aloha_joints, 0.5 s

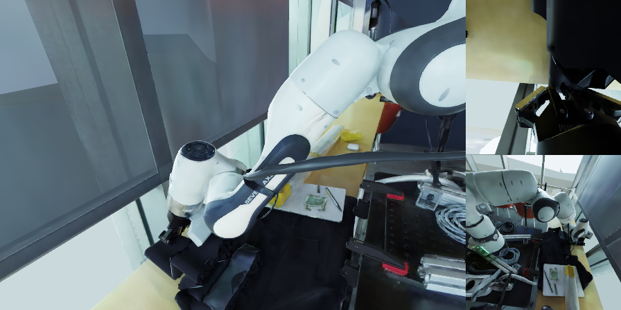R joints 21 79 -2 -59 -18 162 30, 788 279 35, 44 3 -90, -13 99 -3, 21. Camera 318 568 515, 56 -72 -41, -81 -58 -9
[0.369, 1.376, -0.042, -1.022, -0.321, 2.827, 0.518, 0.24]

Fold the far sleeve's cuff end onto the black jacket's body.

[0.468, 0.945, -0.152, -1.558, -0.371, 2.969, 0.626, 0.00]
